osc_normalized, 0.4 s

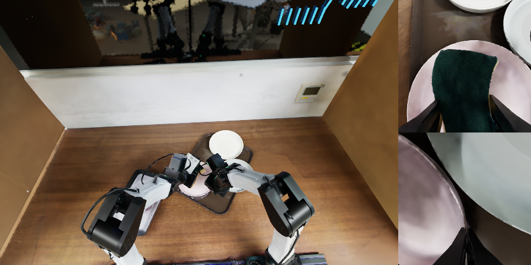R 316 -50 27, 19 24 -95, -60 -74 -31, 3. L 376 36 73, 54 -42 -73, -62 -78 -1, 46. Camera -69 26 889, 65 -3 -76, -6 -100 -1

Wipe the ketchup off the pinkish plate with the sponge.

[0.000, 0.000, 0.000, 0.000, 0.000, 0.000, 1.00, 0.015, 0.008, 0.033, 0.002, 0.000, 0.004, 0.91]
